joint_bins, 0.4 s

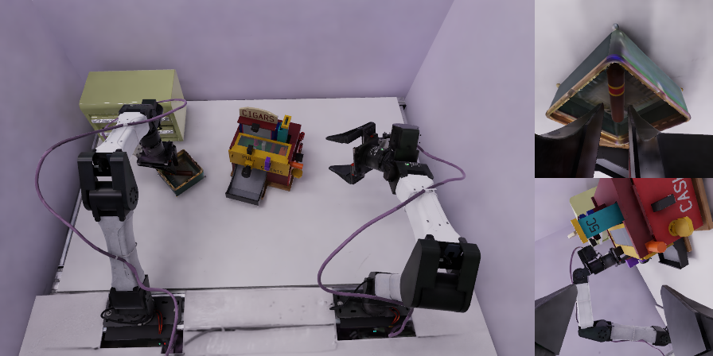R joints -8 76 55 -18 -41 72, 353 -212 224, 66 58 -48, -48 -17 -86, 87. L joints -2 127 106 -69 -3 -86, 426 268 54, -1 4 -100, 99 -10 -1, 25. Camera -156 -6 958, 51 -3 -86, -4 -100 1

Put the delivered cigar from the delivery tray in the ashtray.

128 128 128 128 128 128 255 128 126 144 107 128 130 117
